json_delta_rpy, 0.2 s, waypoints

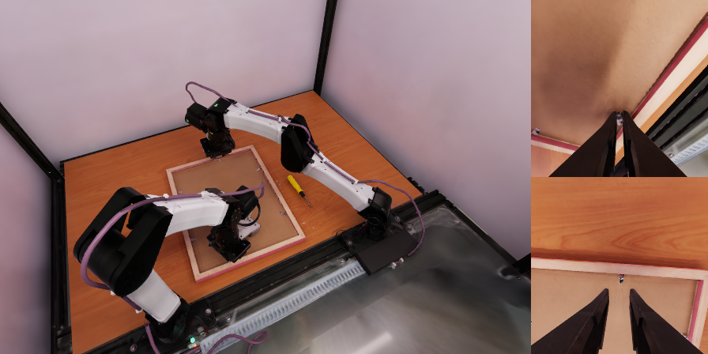R 478 11 54, 32 -2 -95, -1 -100 1, 24. L 114 108 25, 0 1 -100, -92 -40 0, 7. Camera -250 178 782, 59 -29 -76, -44 -90 0

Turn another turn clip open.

{"right": {"position": {"x": 6.0, "y": -3.2, "z": -9.5}, "rotation": {"roll": 0.6, "pitch": -0.7, "yaw": -2.0}, "grip": 0.29}, "left": {"position": {"x": -1.2, "y": 3.6, "z": -3.0}, "rotation": {"roll": 0.9, "pitch": 0.1, "yaw": -0.5}, "grip": 0.00}}
